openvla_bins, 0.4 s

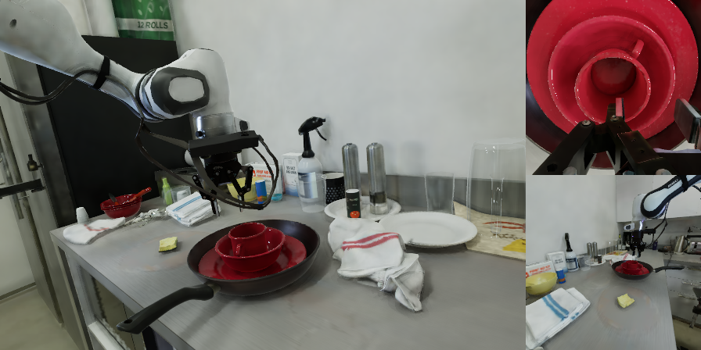R -78 78 711, 14 97 21, -97 17 -15, 47. Camera 373, -14 -97 -21

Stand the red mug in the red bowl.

128 128 128 128 128 128 140
